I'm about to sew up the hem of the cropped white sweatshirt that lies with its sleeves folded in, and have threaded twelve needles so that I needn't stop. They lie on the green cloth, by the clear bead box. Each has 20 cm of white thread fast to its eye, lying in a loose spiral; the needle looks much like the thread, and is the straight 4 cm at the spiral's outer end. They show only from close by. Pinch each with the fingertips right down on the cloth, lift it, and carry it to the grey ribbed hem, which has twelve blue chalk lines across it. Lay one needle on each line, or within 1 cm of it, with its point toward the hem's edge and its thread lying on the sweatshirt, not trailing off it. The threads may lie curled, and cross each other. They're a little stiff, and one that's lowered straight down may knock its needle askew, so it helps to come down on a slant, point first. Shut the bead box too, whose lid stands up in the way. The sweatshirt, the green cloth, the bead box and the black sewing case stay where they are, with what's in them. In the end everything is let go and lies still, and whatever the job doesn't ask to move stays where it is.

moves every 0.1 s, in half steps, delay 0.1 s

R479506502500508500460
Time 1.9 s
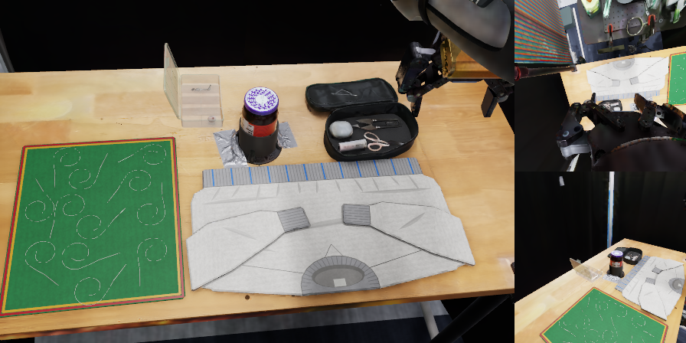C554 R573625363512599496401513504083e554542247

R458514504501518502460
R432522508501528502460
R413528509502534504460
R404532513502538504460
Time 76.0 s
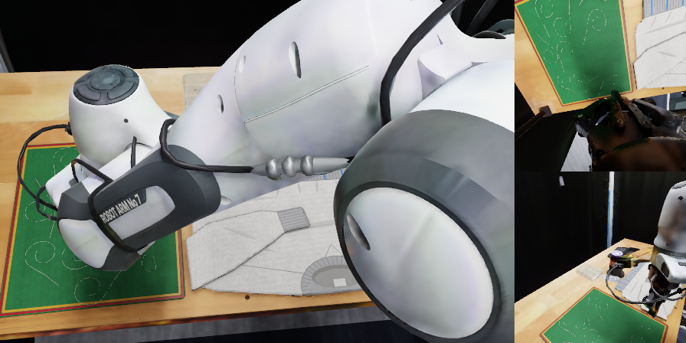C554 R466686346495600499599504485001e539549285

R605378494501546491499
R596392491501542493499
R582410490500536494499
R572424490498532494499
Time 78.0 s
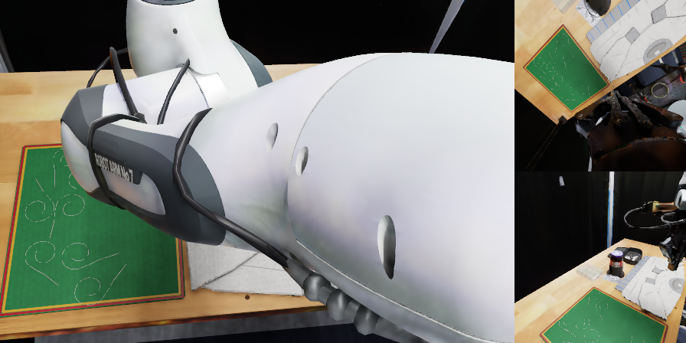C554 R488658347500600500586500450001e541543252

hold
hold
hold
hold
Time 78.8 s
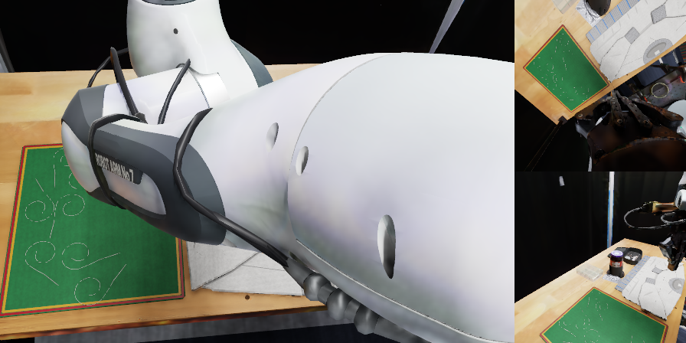C554 R488658347500600500586500450001e541543252

hold
hold
hold
hold
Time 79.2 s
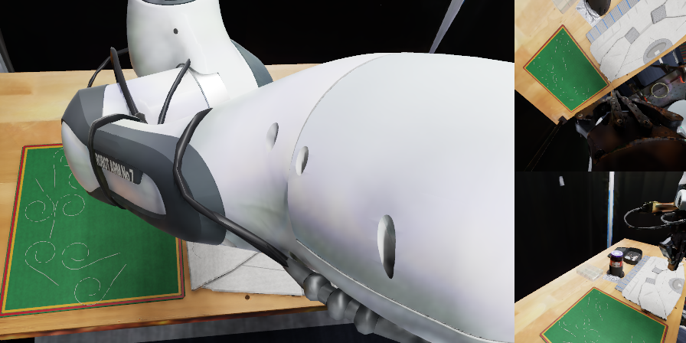C554 R488658347500600500586500450001e541543252

hold
hold
R519500505500512500499
R541502509500524500499
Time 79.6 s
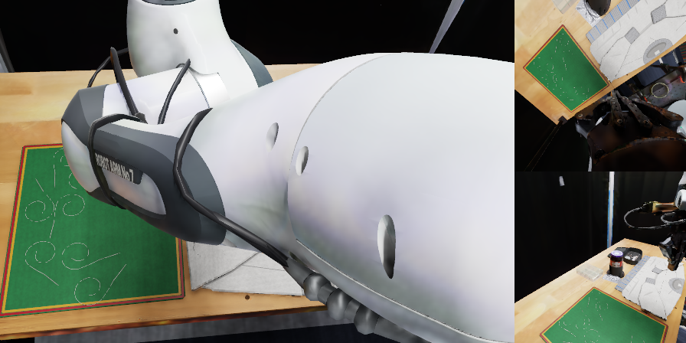C554 R488658347500600500586500449001e541543251

R566500514500540500499
R587498517501550502499
R596496517503556501499
R599494516502558499499
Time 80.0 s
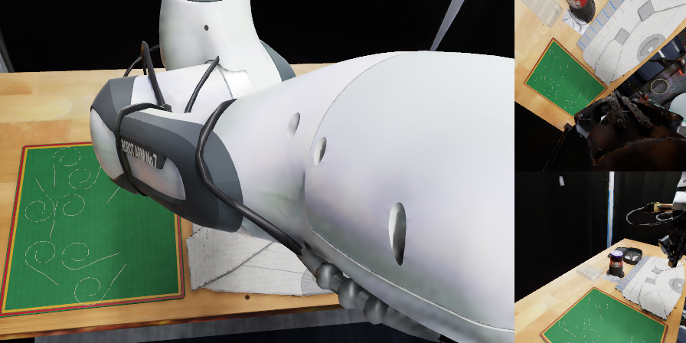C554 R496659349499600499576500435001e541543251

R597492515504558498499
R594492514504558498499
R593492512502558499499
R593494512502558499499
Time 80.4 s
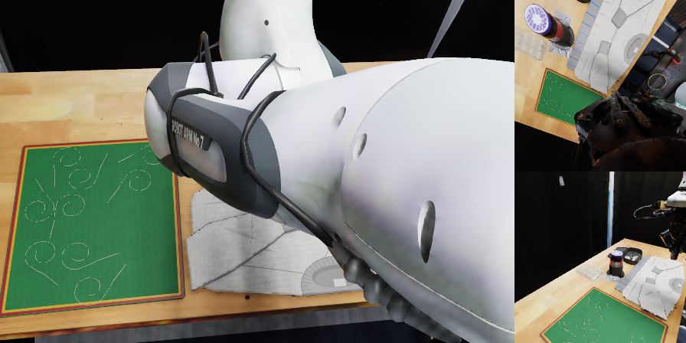C554 R510659353499600500554500416001e541543248

R595494511502558499499
R593494512502560499499
R593494512502560499499
R593494512502558499499
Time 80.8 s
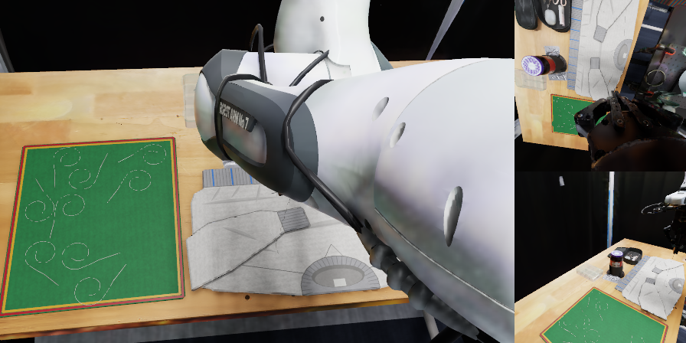C554 R525659355499600500527500404001e540543247

R594496514502558499499
R594496514502558499499
R595496515501558497499
R595496515501558497499
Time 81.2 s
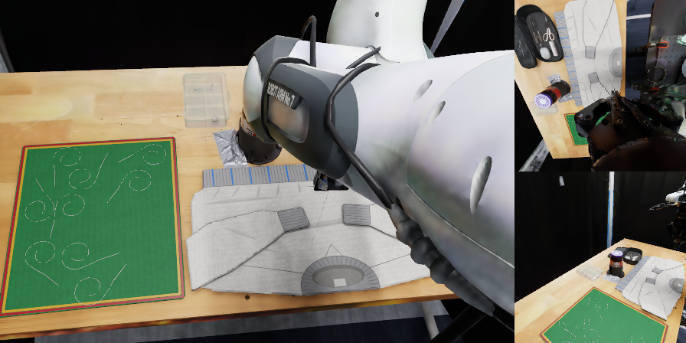C554 R540659358499600500495500400001e540543248

R596498517501558497499
R596498519501558497499
R597500521498558496499
R597502525498556496499
